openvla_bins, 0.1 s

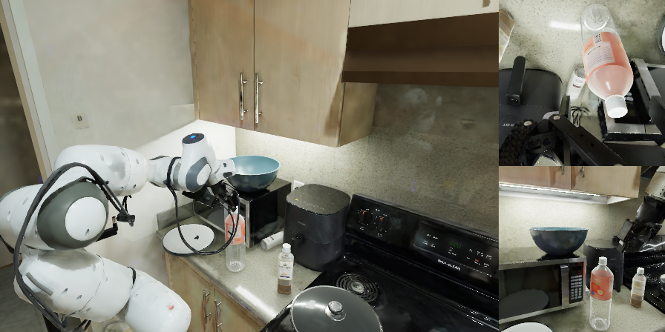R -90 156 1067, 24 71 67, -81 -23 53, 78. Camera 858, 0 -94 -33

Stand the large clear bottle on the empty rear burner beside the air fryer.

128 126 133 132 129 124 189
